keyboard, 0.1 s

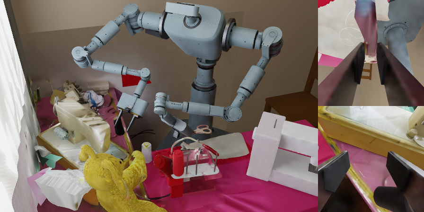R -196 1030 1306, -40 64 -66, -90 -15 41, 64. L 157 1050 1277, 50 76 40, -68 6 73, 20. Camera 1132, 0 56 83, 100 0 0

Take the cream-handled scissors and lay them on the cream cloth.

R> a26 r5 w7 k3 L> d26 f5 s3 i2 e8 l1 x18
